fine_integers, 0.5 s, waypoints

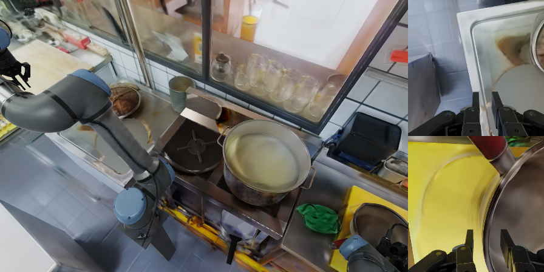R 343 -547 103, 32 -1 -95, 95 -3 32, 32. L 137 1001 353, 0 0 -100, 98 -17 0, 16. Camera -88 -62 1006, 50 31 -81, 53 -85 0
34344,-54713,10330,20811,20069,3312,3187,13725,100131,35344,24030,20181,-52,1601

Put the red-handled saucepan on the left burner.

35135,-54923,8231,20797,20082,3306,3184,13739,100137,35324,24029,20179,-65,1484
